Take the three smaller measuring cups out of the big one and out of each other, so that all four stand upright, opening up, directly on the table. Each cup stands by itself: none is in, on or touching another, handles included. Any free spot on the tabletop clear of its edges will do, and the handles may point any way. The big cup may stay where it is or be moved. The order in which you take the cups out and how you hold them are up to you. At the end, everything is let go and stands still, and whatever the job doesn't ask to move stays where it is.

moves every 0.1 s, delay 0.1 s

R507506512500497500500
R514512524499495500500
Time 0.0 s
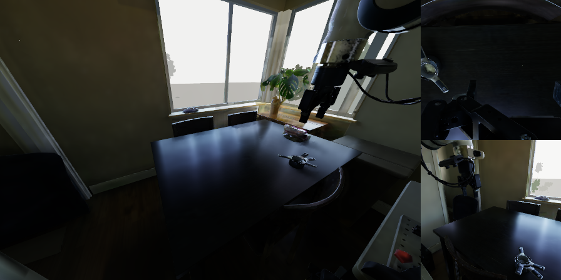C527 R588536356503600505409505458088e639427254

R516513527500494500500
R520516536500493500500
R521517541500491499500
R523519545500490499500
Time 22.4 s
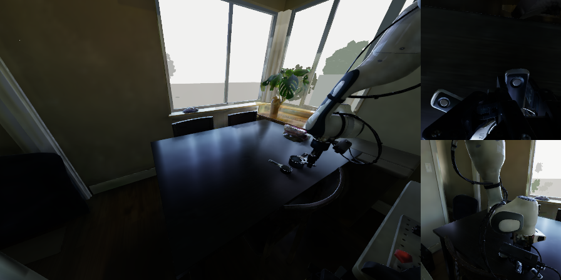C527 R646616395500600499417500444027e633457333

R500498499
R500498499
R500498499
R500493498
R500488498
R499475496
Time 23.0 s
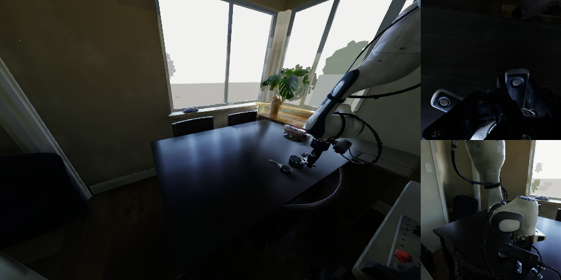C527 R646615395500600500417500444027e633456332

R499463494
R499451492
R499442489
R499454488
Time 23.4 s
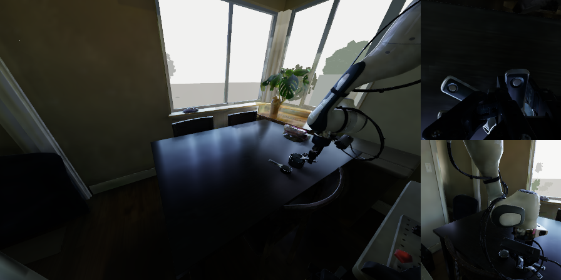C527 R646606397499600502417500444027e633451328

R499469486
R500485485497500499490
R501494486497500498490
R502498488497500498490
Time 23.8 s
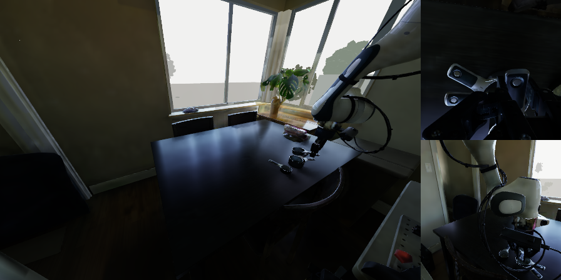C527 R645599396498600502417500444027e633446322

R502497490497500498490
R501496493
R500496496
R500496498
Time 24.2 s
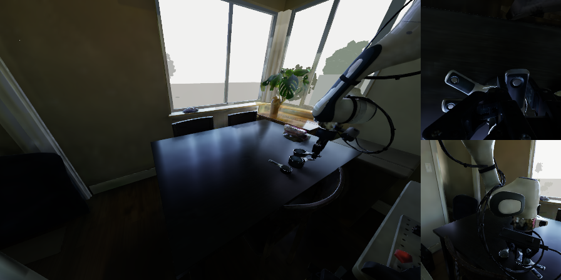C527 R646599394500600500418500443027e632445322

R500498499
hold
hold
hold
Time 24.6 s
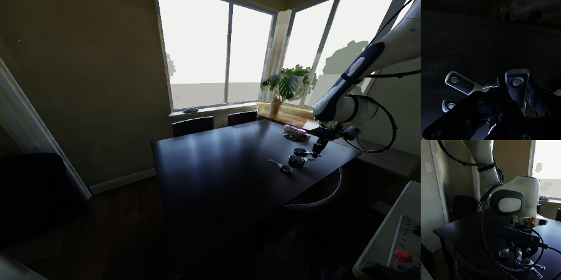C527 R646598394500600499417500444027e632445321

hold
R493501514501494502490
R486501526502489503490
R479501539502483505490
R477504548503480506490
R482507544502482506490
R483511545502482506490
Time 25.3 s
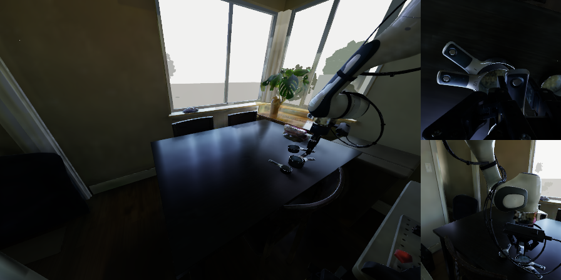C527 R639595403496600502427499432027e633446323

R482514547502481507490
R483514543502483507490
R481515546502482507490
R479516548502481507490
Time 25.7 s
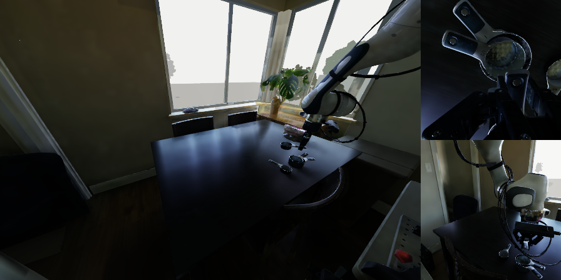C527 R634596413492600502439497421027e635450327

R481515544502483507490
R480520546502482507490
R479524547503480508490
R481524543502482507490
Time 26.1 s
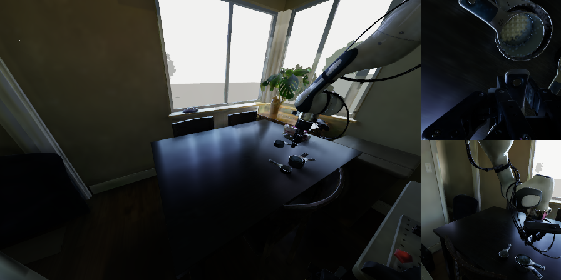C527 R628597423487599502453496412027e636457333

R483533541502483508490
R484540539503483508490
R486540534503485507490
R490542528502490506490
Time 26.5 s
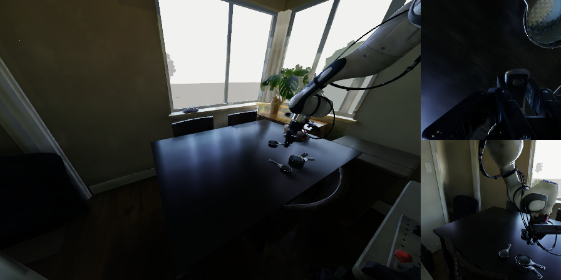C527 R624604431483598501467495406027e638466339

R492540522501494505490
R493536519501496504490
R494530516501497504490
R494526514502497504490
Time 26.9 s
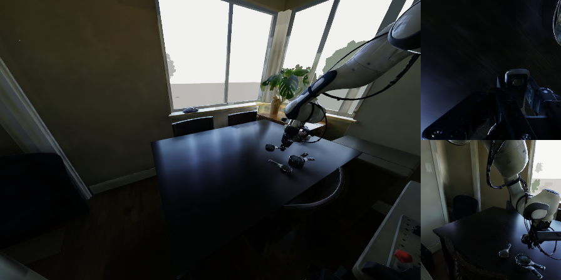C527 R623613434482598500470494405027e639474343

R494522512502498504490
R495520511502498504490
R495519511502498503490
R495518510502498503490
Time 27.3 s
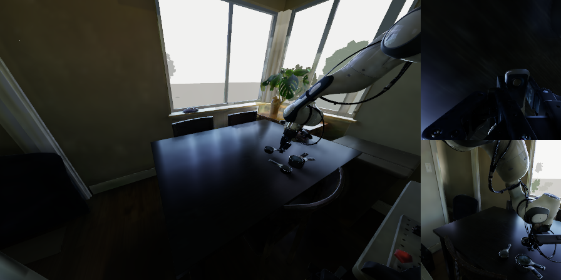C527 R623617435481598499471494405027e639478345

R495518510502498503490
R495517509503498503490
R495516509503498503490
R495514510503498503490
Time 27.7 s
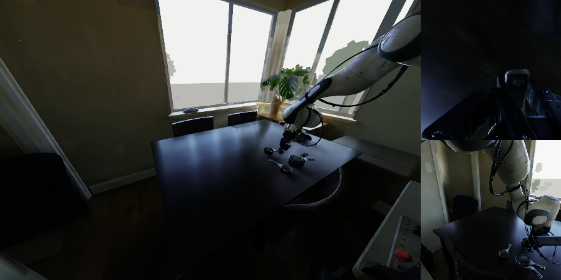C527 R623619435481598499471493405027e639479345

R496513510503498503490
R496512511503498503490
R496512510503498503490
R496511510503498503490
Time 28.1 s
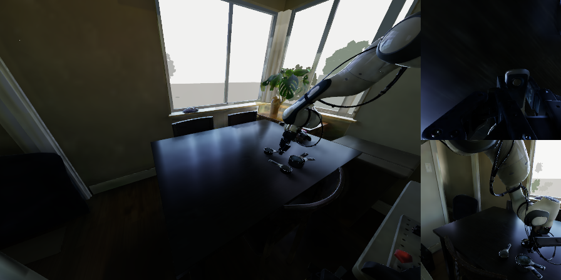C527 R623620435481598499471493405027e639480346

R496511509503498503490
R496511509503498503490
R496511509503498503529
R496510508503499503529
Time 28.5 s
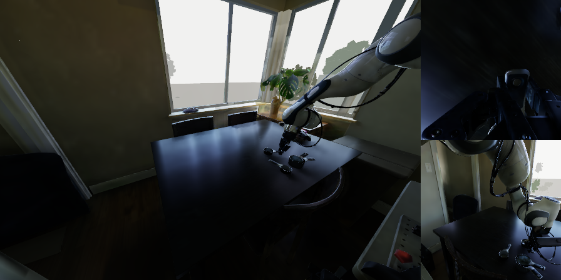C527 R622621436480598499472494404027e640481346

R498507506502499502529
R499504504501500502522
R499500502501500501513
R499498501
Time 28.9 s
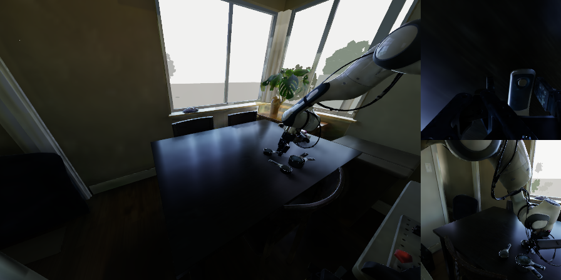C527 R622623438479598501473495404057e641484347

R499498499
R498498498
R499499498
R499499498
R500499498
R500499498
R500499498
R500499498
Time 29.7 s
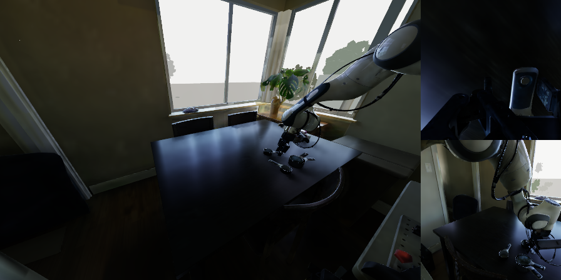C527 R622623438478598502473495404057e641484347

R500499498
R500499498
R500499498
R500499498
R500499498
R501498498
R501498499
